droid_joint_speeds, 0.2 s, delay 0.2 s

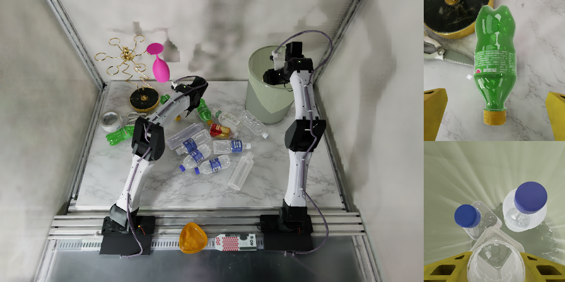R joints 0 138 149 -66 -14 -12, 584 -282 206, 55 22 -81, 26 -96 -9, 34. L joints -28 143 131 -61 -41 -47, 530 146 99, 50 47 -72, 49 -84 -21, 83. Camera -166 -6 965, 50 -1 -87, -1 -100 1

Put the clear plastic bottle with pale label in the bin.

[0.00, -0.10, -0.20, 0.13, 0.01, 0.03, 0.75, 0.00, 0.03, 0.03, -0.02, 0.01, 0.00, 0.09]
